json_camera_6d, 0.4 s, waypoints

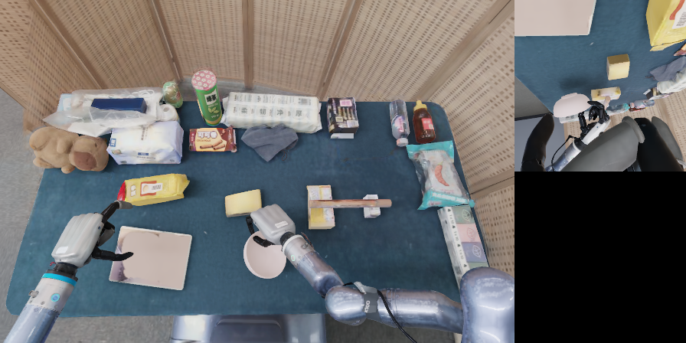R -9 175 751, -54 62 57, -57 -77 29, 3, tips -19 102 100, -44 115 129, -43 84 83, -61 79 77, -73 80 61. L -300 140 644, 75 6 66, -9 -98 19, 97, tips 21 74 136, 30 160 140, 29 76 82, 46 81 73, 59 83 56. Camera 860, 1 -37 -93
{"right": {"position": [-0.009, 0.175, 0.751], "rotation": [-0.622, 0.170, -0.765, -0.569, -0.768, 0.293], "gripper": 0.003, "thumb": [-0.019, 0.102, 0.100], "index": [-0.044, 0.115, 0.129], "middle": [-0.043, 0.084, 0.083], "ring": [-0.061, 0.079, 0.077], "little": [-0.073, 0.080, 0.061]}, "left": {"position": [-0.300, 0.140, 0.644], "rotation": [-0.660, 0.203, 0.723, -0.092, -0.977, 0.190], "gripper": 0.097, "thumb": [0.021, 0.074, 0.136], "index": [0.030, 0.160, 0.140], "middle": [0.029, 0.076, 0.082], "ring": [0.046, 0.081, 0.073], "little": [0.059, 0.083, 0.056]}}

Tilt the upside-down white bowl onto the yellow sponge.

{"right": {"position": [0.006, 0.126, 0.741], "rotation": [-0.360, -0.103, -0.927, -0.413, -0.873, 0.257], "gripper": 0.000, "thumb": [-0.019, 0.102, 0.100], "index": [-0.044, 0.115, 0.129], "middle": [-0.043, 0.084, 0.083], "ring": [-0.061, 0.079, 0.077], "little": [-0.073, 0.080, 0.061]}, "left": {"position": [-0.191, 0.125, 0.668], "rotation": [-0.415, 0.398, 0.818, -0.087, -0.912, 0.400], "gripper": 0.088, "thumb": [0.021, 0.077, 0.135], "index": [0.031, 0.157, 0.141], "middle": [0.029, 0.076, 0.082], "ring": [0.046, 0.081, 0.073], "little": [0.059, 0.083, 0.056]}}
